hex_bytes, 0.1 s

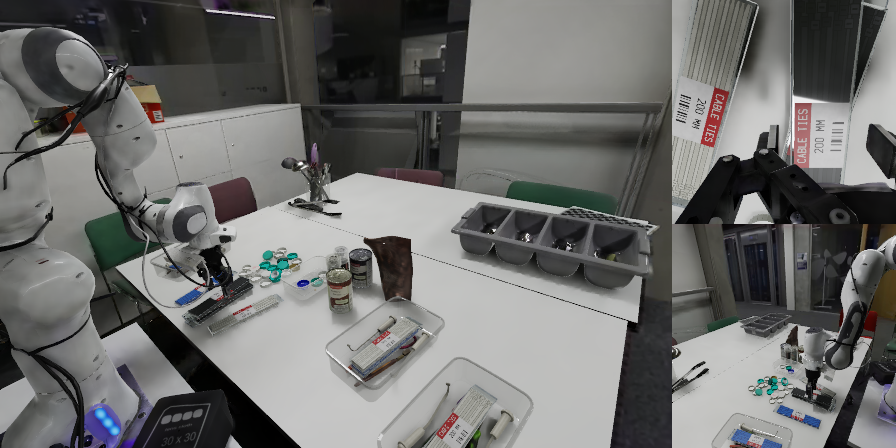R -399 576 827, 0 100 0, -86 0 52, 69. Camera 627, -3 41 91, 100 7 0

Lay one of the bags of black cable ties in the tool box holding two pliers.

80080080080080080035E
